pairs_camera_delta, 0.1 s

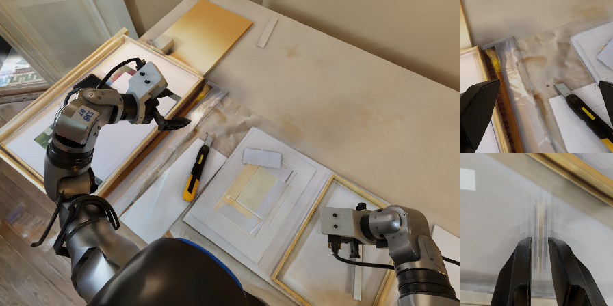R 233 177 555, -28 38 88, 13 -90 43, 13. L -114 -99 540, 68 -13 72, 53 77 -35, 82. Camera 606, 0 -42 -91

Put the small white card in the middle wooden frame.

R: position x=+1 y=-7 z=-17 rotation rx=+0.2 ry=+0.4 rz=+0.4 grip=+3 | L: position x=+51 y=+27 z=+15 rotation rx=-3.2 ry=-0.2 rz=+11.2 grip=-8
